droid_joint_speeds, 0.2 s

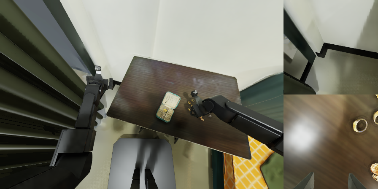R joints -13 53 51 -102 -54 -19 65, 406 -299 81, 5 5 -100, 35 -93 -3, 35. L joints 6 -9 0 86 -1 0 -36, 605 280 132, 83 11 -55, 2 -99 -17, 99. Torso joints 13. Base. Camera 215 27 643, 48 -1 -88, 1 -100 2

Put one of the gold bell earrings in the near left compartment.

[-0.15, 0.44, 0.13, 0.47, -0.06, 1.39, -0.31, 0.64, 0.00, 0.00, 0.00, 0.00, 0.00, 0.00, 0.00, 0.01, 0.000, 0.000, 0.000, 0.00]
